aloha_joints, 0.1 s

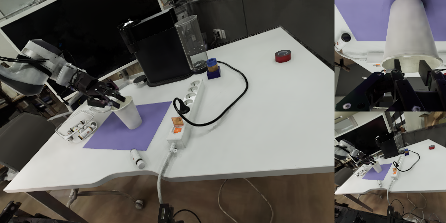R joints 20 35 -5 -112 -43 114 145, 528 -16 116, -14 -73 -67, 98 -18 0, 34. Camera 48 -428 376, 75 39 -53, 20 -90 -38
[0.347, 0.610, -0.083, -1.951, -0.748, 1.998, 2.538, 0.38]

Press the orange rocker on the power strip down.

[0.345, 0.490, -0.084, -2.031, -0.754, 1.991, 2.512, 0.38]
